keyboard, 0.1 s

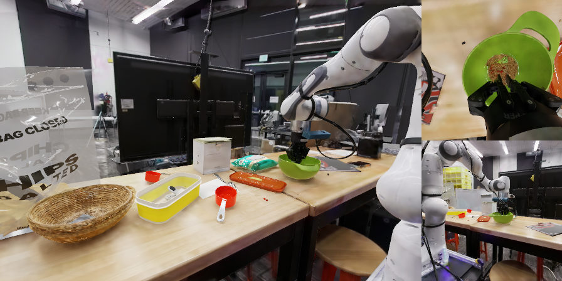R 419 270 897, 0 100 -1, -91 0 -41, 20. Camera 323, 1 18 98, 100 -3 0

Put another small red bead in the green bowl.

> a6 r15 s6
